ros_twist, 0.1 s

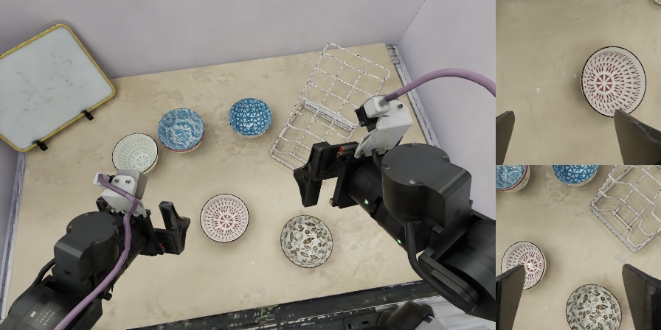R 298 -162 286, 82 23 -53, 12 -97 -23, 87. L 280 136 170, 70 -36 -62, -28 -93 23, 87. Camera 143 -16 738, 36 -4 -93, -15 -99 -1

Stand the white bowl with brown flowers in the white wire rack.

right_twist: {linear: {x: 0.000, y: 0.000, z: 0.000}, angular: {x: 0.00, y: 0.00, z: 0.00}}
right_gripper: {position: 0.087}
left_twist: {linear: {x: 0.067, y: -0.083, z: -0.072}, angular: {x: -0.11, y: -0.19, z: -0.42}}
left_gripper: {position: 0.069}
